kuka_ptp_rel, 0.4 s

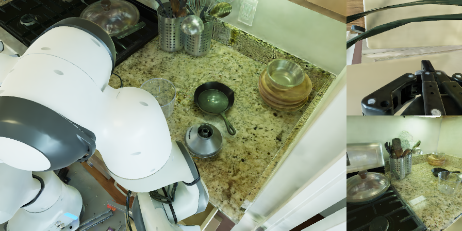R joints -48 25 -11 -151 57 156 -115, 167 -282 -70, 14 27 -95, -4 96 27, 0. Camera 60 -422 852, 42 38 -83, 67 -74 0

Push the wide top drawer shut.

PTP_REL {A1 -2.67, A2 0.86, A3 4.04, A4 2.60, A5 5.64, A6 -2.57, A7 -3.22}
